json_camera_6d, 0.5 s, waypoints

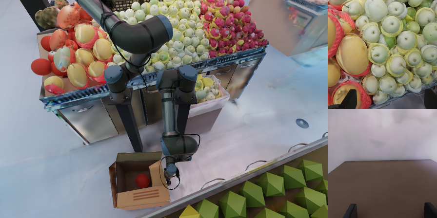R 24 663 1455, -12 61 78, 24 78 -57, 87. L -381 -640 998, -1 14 99, 100 -2 2, 88. Camera 1891, 0 -59 -80
{"right": {"position": [0.024, 0.663, 1.455], "rotation": [0.964, -0.121, 0.238, 0.240, 0.784, -0.573], "gripper": 0.087}, "left": {"position": [-0.381, -0.640, 0.998], "rotation": [-0.025, -0.989, 0.144, 1.000, -0.022, 0.018], "gripper": 0.088}}

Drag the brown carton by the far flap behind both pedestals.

{"right": {"position": [-0.011, 0.667, 1.451], "rotation": [0.962, -0.118, 0.248, 0.244, 0.783, -0.573], "gripper": 0.087}, "left": {"position": [-0.381, -0.640, 0.998], "rotation": [-0.025, -0.989, 0.144, 1.000, -0.022, 0.018], "gripper": 0.088}}
